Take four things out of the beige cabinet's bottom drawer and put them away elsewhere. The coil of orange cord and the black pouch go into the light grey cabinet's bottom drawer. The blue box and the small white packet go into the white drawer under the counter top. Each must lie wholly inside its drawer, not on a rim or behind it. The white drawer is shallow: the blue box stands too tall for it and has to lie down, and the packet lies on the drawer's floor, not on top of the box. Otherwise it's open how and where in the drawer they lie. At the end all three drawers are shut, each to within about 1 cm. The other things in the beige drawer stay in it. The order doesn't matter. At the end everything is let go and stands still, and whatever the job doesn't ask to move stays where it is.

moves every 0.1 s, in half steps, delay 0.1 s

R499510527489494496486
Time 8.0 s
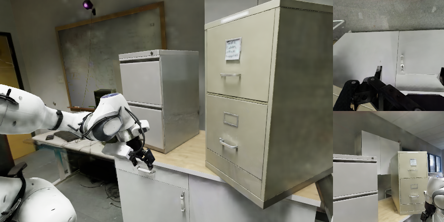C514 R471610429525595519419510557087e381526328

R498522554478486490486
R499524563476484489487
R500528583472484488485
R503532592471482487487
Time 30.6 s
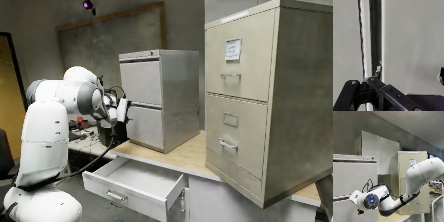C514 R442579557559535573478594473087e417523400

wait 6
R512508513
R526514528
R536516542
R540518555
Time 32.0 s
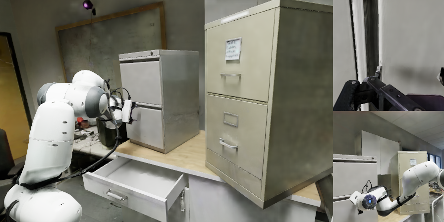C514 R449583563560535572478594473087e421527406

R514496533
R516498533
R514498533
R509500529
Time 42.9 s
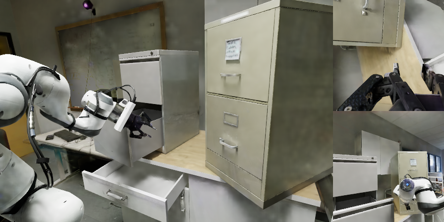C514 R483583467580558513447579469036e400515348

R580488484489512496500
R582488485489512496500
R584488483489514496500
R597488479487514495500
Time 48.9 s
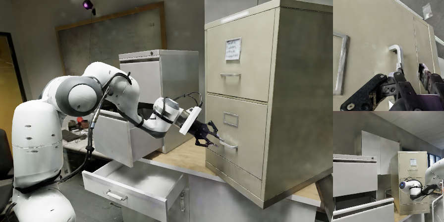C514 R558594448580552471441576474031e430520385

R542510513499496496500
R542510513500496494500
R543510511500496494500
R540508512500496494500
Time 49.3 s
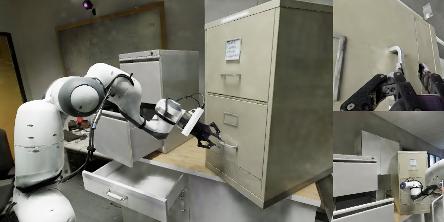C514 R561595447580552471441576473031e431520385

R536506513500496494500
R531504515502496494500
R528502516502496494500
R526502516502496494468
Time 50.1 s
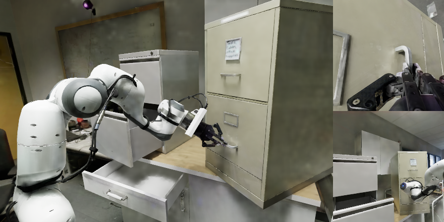C514 R564595448582551472443577472012e433521387

R508510507501500498488
R508510507501500498488
R508510507
R508510507
R508510507
R508510507
R508510507
R508510507
R508510507
R508510507
R508510507
R508510507
R508510507
R508510507
R508510507
R508510507
R508510507
R508510507
R508510507
R497510501
R486510497
R465510485
R443510475
R416510462500502500490
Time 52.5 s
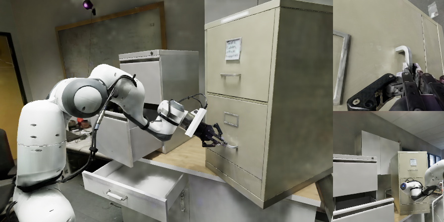C514 R564595448583549472444578472012e432521386

R388510450
R372510442499504504490
R354510433496506505490
R370510441496506505490
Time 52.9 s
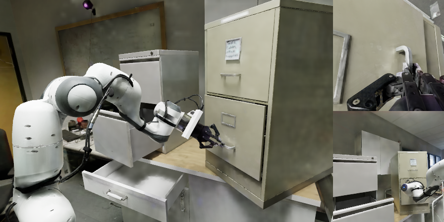C514 R558595445583548473445579472012e429519383

R363510437496508505490
R360510435497506503490
R378510444497506503490
R371510439497506503490
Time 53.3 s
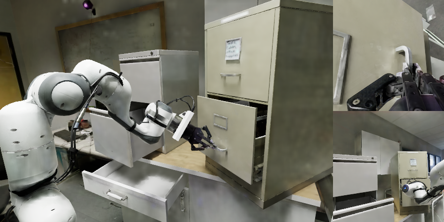C514 R548595440583548472445579472012e423516376

R363510437495506502490
R355508431495506502490
R373508440495506502490
R395510450497506503490
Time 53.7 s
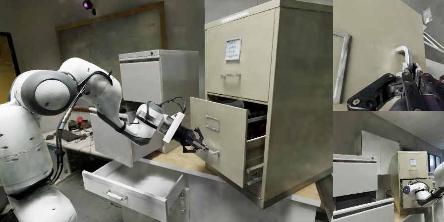C514 R538595435583548471445579472012e417514371

R389510448497506503490
R380508444497506503490
R363510437497506503490
R377510441497506503490
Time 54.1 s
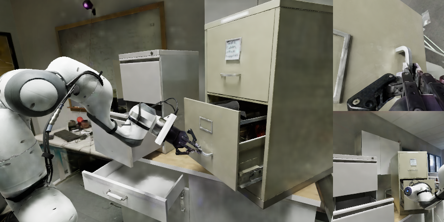C514 R530595432583547470445579472012e412513365

R367510438497506503490
R362510434497506503490
R355510431497506503490
R375510441497506503490
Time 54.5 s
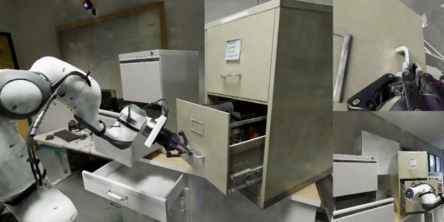C514 R520595427583547469445579472012e406513358

R371510439497506503490
R367510438497506503490
R360510433497506503490
R353510431
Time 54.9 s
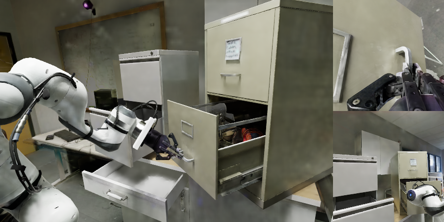C514 R509595422582547466444578472012e399515350

R350510427
R348510427497502501490
R377510441
R380510443
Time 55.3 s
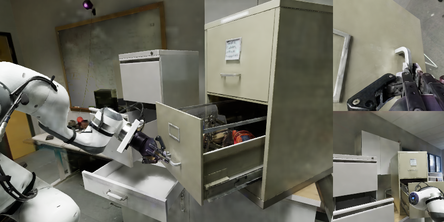C514 R495595415581546464444579473012e393518340

R380510443497500503490
R375510439
R395510450
R392510447497500503490
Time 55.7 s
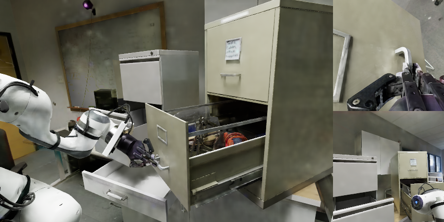C514 R484594410581545463444579474012e388522331

R390510446
R390510446
R404510453e507550415
R414510457497498503490e513546422
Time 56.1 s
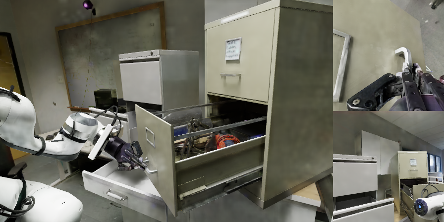C514 R473594405581544462444579474012e386527323

R422510462
R430510464
R435510468
R444510472
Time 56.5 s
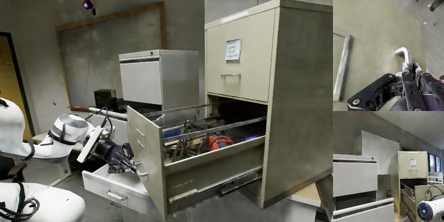C514 R467594402581544462445579473012e387530317

R461510480
R473510486e516512478
R484510490498500506490e517504487
R489510494498500506490
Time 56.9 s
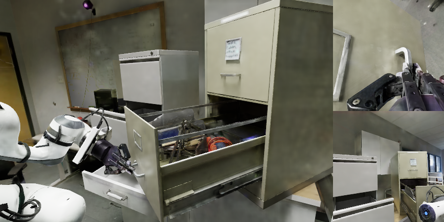C514 R465594401582544462445579473012e388531315

R495510496498500506490
R495510496
R495510496
R495510496
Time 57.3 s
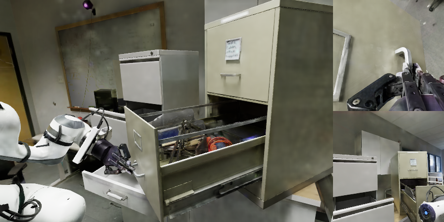C514 R465594401581544462445579474012e388531315

R495510496
R495510496
R495510496
R495510496
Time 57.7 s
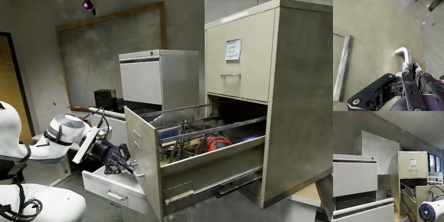C514 R465594401581545462444579473012e389531314

R495510496
R495510496
R495510496
R495510496
R495510496
R495510496
R495510496
R499510497
R503510499
R503510499497500503520
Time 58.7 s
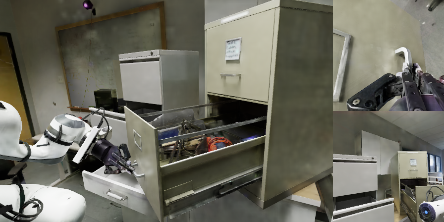C514 R465594401581545462444578473012e390531315

R503510499497500503520
R503510499497500503520
R501504496498500499511
R501496496
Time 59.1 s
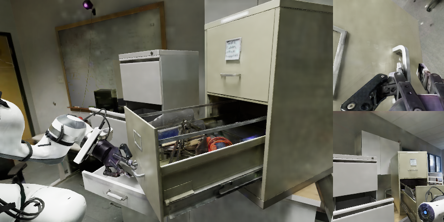C514 R465597402580546462442577472032e390530316

R501492496
R501492496
R501492496
R501492496
R501492496
R502496494
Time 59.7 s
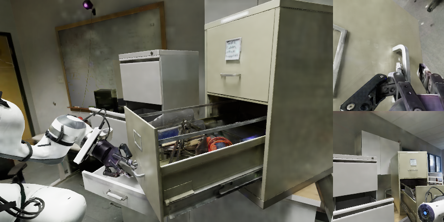C514 R465596402581545462443577472032e390530316

R502498494
R479488505
R453474519
R443468524
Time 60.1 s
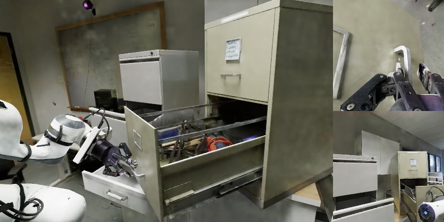C514 R464595402581545463444578472032e389531315

R440436525508506503500
R442410526513510505500
R455378518523516508508
R468358512530520511508
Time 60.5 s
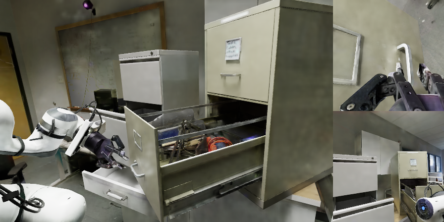C514 R457584406580547463444580480033e388531315

R480348503536522513511
R491346497538524513505
R496346494537526515510
R499348496537526515505
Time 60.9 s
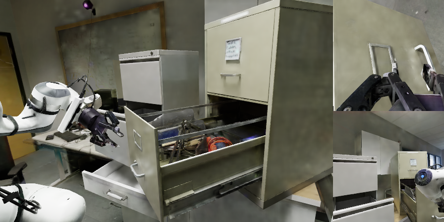C514 R455561406576556466442581502045e386533313

R509354503539526516510
R520360509541526517500
R539376520540528519509
R557390531540528519500
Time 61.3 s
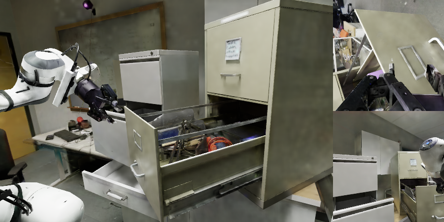C514 R457539405571565473440576527055e383532316

R576424542536528519505
R588450552532526518500
R594472559528522516500
R597492562524520515500
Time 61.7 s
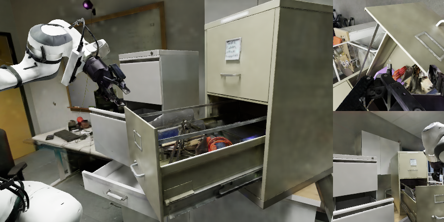C514 R467528408564574479440566546060e384527323

R597506560522518514500
R598514558521516514500
R572514547515512512500
R573518545515512512500
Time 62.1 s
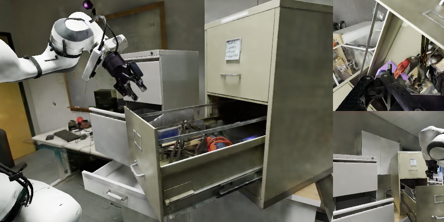C514 R480529414560578482441558556060e389522329

R577524546516512510500
R588528550518514510500
R573526541514512509500
R576530542513512511500
